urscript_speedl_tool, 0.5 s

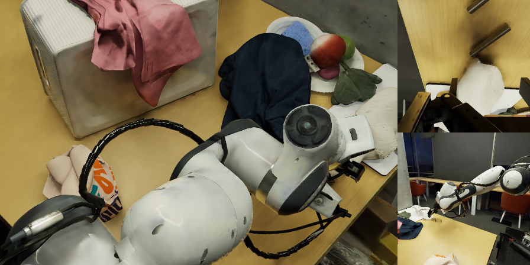R 273 899 678, 33 84 44, -79 -1 61, 77. Camera 947, 0 76 64, 100 0 0

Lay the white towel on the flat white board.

speedl(in_tool([-0.002, 0.007, -0.129, 0.00, 0.12, 0.01]), a=5)
rq_move(1)
